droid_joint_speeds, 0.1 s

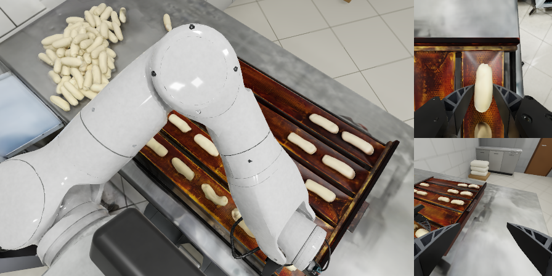R joints 11 56 -6 -129 55 32 47, 259 -418 243, 75 29 -59, 37 -93 1, 89. L joints 156 101 -150 -106 -124 35 13, 212 -182 89, -1 -28 -96, -100 1 1, 42. Camera 113 -13 787, 29 25 -92, 65 -76 0

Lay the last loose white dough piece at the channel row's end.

[0.00, 0.00, 0.00, 0.00, 0.00, 0.00, 0.00, 0.01, -0.13, -0.10, -0.10, -0.07, -0.05, 0.08, -0.04, 0.52]
